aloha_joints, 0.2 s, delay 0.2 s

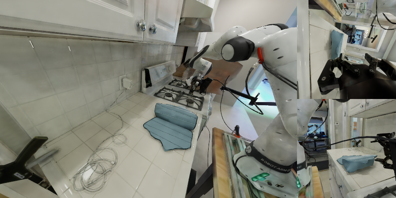R joints -25 40 -37 -95 48 51 -83, 371 -239 174, -2 97 -23, -18 22 96, 88. Camera 361 480 455, 39 -77 -51, -87 -49 7
[-0.443, 0.698, -0.649, -1.655, 0.846, 0.896, -1.440, 1.00]

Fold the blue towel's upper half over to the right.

[-0.438, 0.688, -0.654, -1.656, 0.821, 0.893, -1.418, 1.00]
